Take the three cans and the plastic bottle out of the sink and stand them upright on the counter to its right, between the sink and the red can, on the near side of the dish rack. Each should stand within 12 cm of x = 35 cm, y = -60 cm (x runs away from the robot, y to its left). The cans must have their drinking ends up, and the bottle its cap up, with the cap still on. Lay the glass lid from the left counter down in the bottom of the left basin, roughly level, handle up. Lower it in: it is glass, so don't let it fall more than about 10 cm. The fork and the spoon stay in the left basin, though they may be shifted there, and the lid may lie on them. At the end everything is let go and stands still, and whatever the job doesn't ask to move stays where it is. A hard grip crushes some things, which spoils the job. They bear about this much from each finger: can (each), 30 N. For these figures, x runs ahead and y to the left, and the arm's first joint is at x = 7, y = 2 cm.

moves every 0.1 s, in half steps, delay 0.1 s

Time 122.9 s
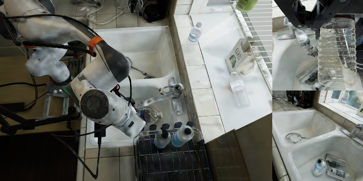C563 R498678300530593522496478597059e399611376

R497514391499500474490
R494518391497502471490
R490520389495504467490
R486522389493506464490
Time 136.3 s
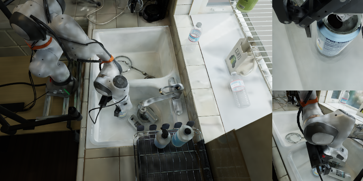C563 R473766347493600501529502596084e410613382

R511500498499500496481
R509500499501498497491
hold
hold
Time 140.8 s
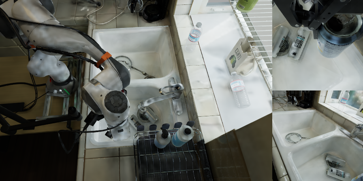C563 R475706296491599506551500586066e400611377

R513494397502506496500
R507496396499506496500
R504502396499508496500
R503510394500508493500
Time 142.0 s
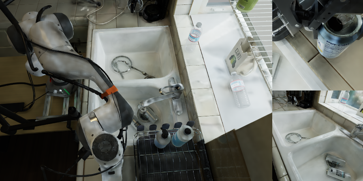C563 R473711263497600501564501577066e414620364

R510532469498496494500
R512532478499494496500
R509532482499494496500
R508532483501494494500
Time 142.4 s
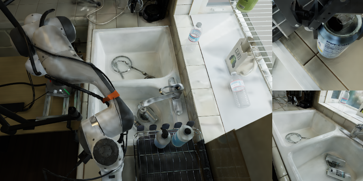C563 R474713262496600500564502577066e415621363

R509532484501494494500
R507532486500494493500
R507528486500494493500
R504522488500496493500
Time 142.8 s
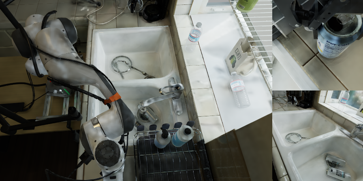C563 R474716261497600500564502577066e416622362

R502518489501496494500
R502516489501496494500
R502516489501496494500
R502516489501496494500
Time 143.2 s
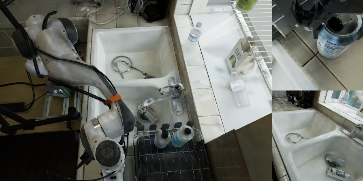C563 R475716261497600500564502577066e416622362

R501516490501496494500
R500514493
R499514496
R499514498
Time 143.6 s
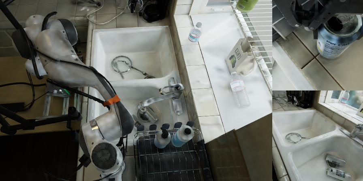C563 R475716260500600500563500578066e416622362

R498514501
R498514501
R498508501499500503522
R498500501499500503522
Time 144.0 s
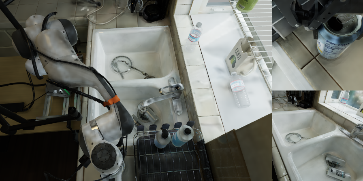C563 R475716260500600500562500578067e416623362

R498500501499500503519
R501492502498500501510
R501442502
R501398502
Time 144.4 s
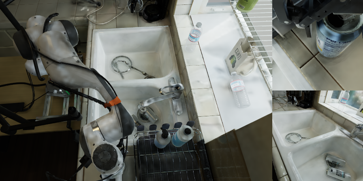C563 R475718260499600500562500578087e416623362

R501368538497496507500
R496354580498492516500
R493394608497492521500
R494440620496494522500
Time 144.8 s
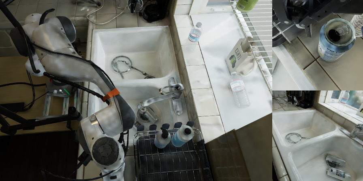C563 R477703264496600498558504581087e414620365

R487482617496498519500
R480514613497498517500
R478528607496500512500
R480530603494500509500
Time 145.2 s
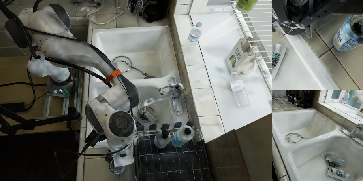C563 R478705279488599497554509583087e410615372

R484534598491502504500
R488536597489504498500
R489538594489504495500
R491542590489506488500
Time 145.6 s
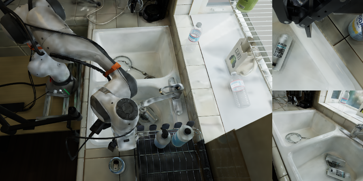C563 R478714291486599495554512584087e406613376

R495546585489510483500
R497550582489510481500
R502552578491512480500
R507556575492514477500
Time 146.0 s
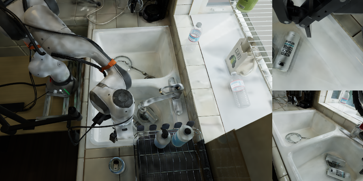C563 R479725300495599491557510581087e401611379

R514556570493516476500
R519558567495516475500
R526558567497518473500
R531558564499518474500
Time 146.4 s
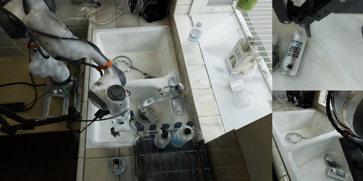C563 R483737309507599488564505577087e401610380

R537562559499518474500
R542568556500518476500
R545572552499518477500
R549576547501518480500
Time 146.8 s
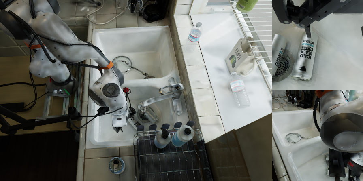C563 R487746315518597487569497573087e405612380

R551578543502516482500
R549572537502512484500
R540554526501506487500
R533544516502502492500
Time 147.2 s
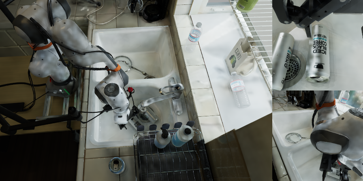C563 R492759321525596486574491567087e415616379

R533534509503500493500
R537526504
R538520503
R537516504502500496500
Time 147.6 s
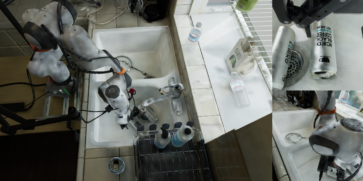C563 R494765322526596486575489566087e421619376

R535514505
R533510506
R533510506502498496500
R532508508504498495500
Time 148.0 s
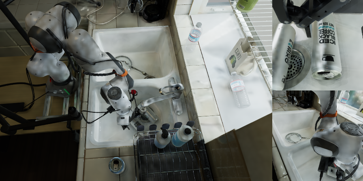C563 R496768322526596486575488565087e423622374

R531506506504498495500
R527500504
R524496503
R525492505
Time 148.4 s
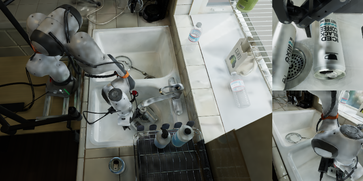C563 R497770322527596487575487564087e424623372

R523490506
R523488506
R522488507
R518490505
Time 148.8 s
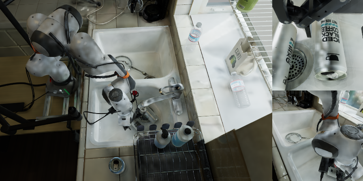C563 R498770322528595487575487565087e424623372

R512494504
R504496502
hold
hold
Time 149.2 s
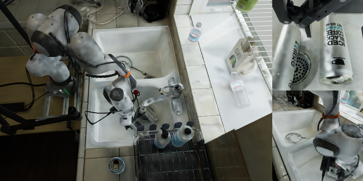C563 R500769323529595488574486565087e424623372

hold
hold
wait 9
R503520501
R506542501
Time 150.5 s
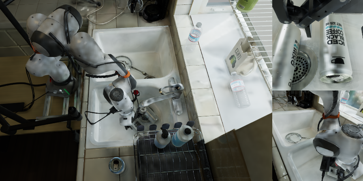C563 R500769323528595488574486565087e425623371

R507560500
R512570492
R517566486494502499500
R518556483493502497500
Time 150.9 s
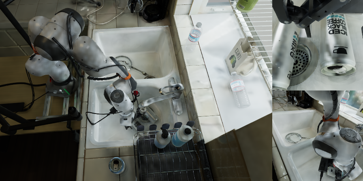C563 R499776325527596490574485565087e427626369

R519540485493502497500
R517524486495502496500
R514514486495502496500
R512508485495502496500
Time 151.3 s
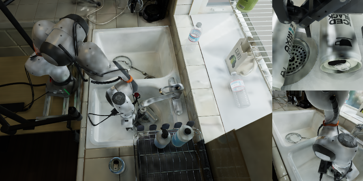C563 R500780325527596490575485565087e430630366

R510506486493500497469
R508506487493500497469
R508508490493500497472
R507506496496500498482
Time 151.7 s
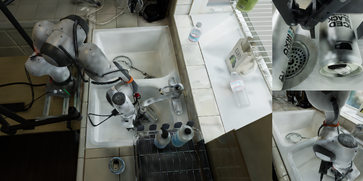C563 R501780323528595488575486565065e430630366

R503506498499500498491
hold
hold
hold
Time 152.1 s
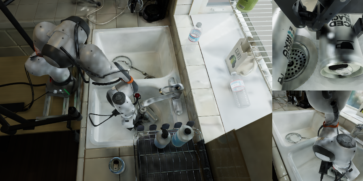C563 R502780323529595487574486565056e431631365

R488454503502504499500
R479408505504506495500
R455366511512514492500
R428334522521520488500
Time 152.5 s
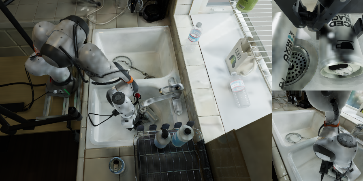C563 R502775321531594487576484563056e427627367

R429362526520516491500
R415358528523520499500
R408360531526526507500
R405358530529536514500
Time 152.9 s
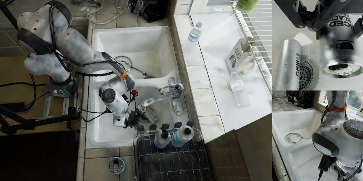C563 R493755321533594494583475550056e409615375

R404352529529542521500
R409358523525546529500
R416368515523546535500
R435408510516536528500
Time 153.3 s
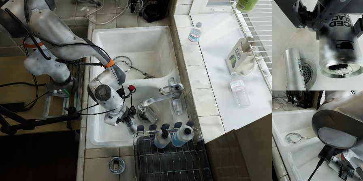C563 R484736322521598501593480531056e397609384

R455444504508524519500
R467476505503514512500
R471492507502510511500
R474494508504508509500
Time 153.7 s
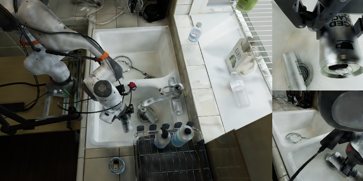C563 R482731322518598502595482526056e392608387

R476494507503506508500
R480492506502506506500
R488490503
R493490504
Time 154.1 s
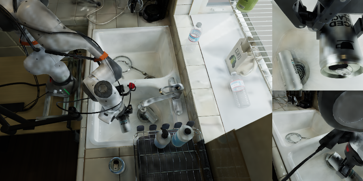C563 R479731322515599502596485523056e392608387

R499492506
R501498504
R501502504
R499504503
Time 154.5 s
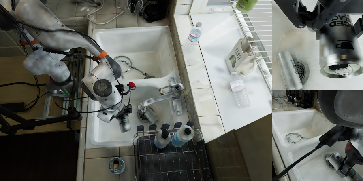C563 R479730323515599502596485523056e391607388

R498504501
R498504501
hold
hold
hold
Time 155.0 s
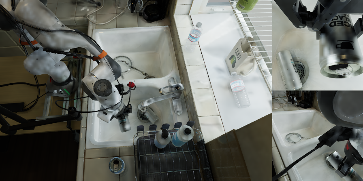C563 R479731323514599503596486523056e391607388

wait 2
R492472488504512509500
R482444476509524520500
R477420462514532532500
R480406449516538535500
R482408437516540535500
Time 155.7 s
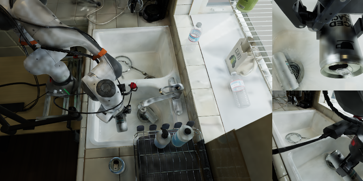C563 R475722321503600507599496510056e391607387

R486416430519542535500
R492432421524544532500
R498442412526546528500
R503454404527548523500
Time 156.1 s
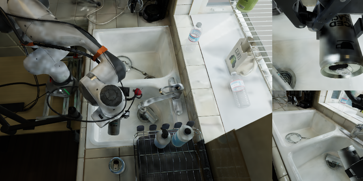C563 R470708312490598516599512488056e394609382

R506460402530550516500
R509466402533550509500
R509468402536550503500
R506470402533550495500
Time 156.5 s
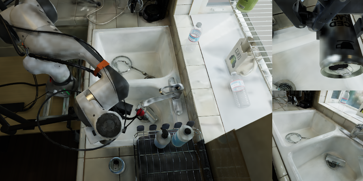C563 R466701298491594533590522463056e402614369

R502472402534550489500
R493474404531548482500
R487476405528548477500
R485480406526546470500
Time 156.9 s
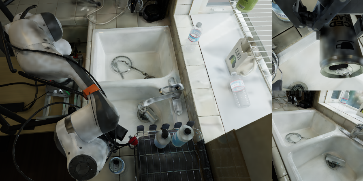C563 R463697286506590544582521446056e403618360

R483482410523544465500
R485486409521542464500
R486492408519540461500
R491498405518538459500
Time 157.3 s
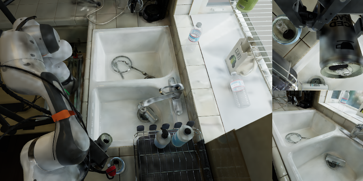C563 R457695272534581547568513428056e400621352

R493502404517536457500
R496508401514536457500
R497512399513534455500
R497514396510534454500
